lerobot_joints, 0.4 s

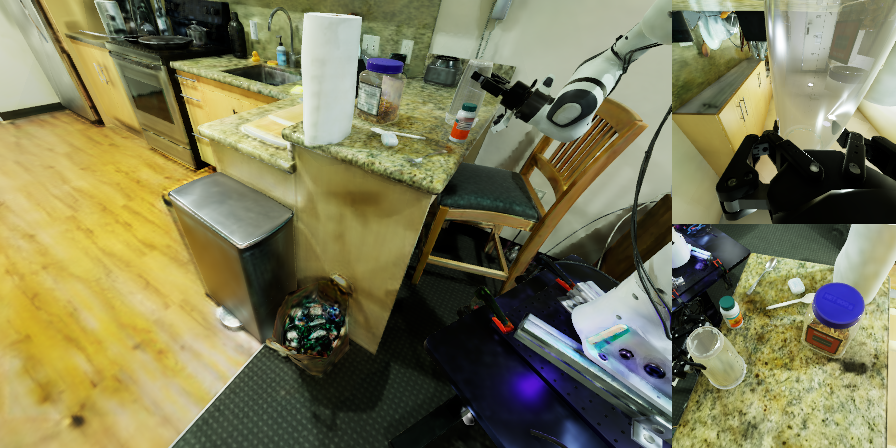R joints -42 27 6 -119 119 91 -151, 673 -204 161, 84 45 32, -47 88 1, 77. Camera 33 632 319, 66 -38 -65, -46 -89 6
{"j1.pos": -41.9, "j2.pos": 26.6, "j3.pos": 6.4, "j4.pos": -118.8, "j5.pos": 119.3, "j6.pos": 91.2, "j7.pos": -150.7, "grip.pos": 88}

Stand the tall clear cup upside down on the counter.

{"j1.pos": -41.9, "j2.pos": 26.4, "j3.pos": 6.4, "j4.pos": -118.9, "j5.pos": 119.1, "j6.pos": 91.2, "j7.pos": -150.7, "grip.pos": 48}
